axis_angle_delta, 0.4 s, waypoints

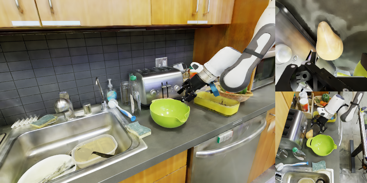R 554 45 82, 55 37 -75, -77 56 -29, 80. Camera -4 573 403, 85 -41 -34, -45 -89 -6

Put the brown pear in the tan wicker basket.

position: 0.5 -0.8 -0.4; rotation: -0.87 -0.28 0.41 1.9; gripper: 7.9
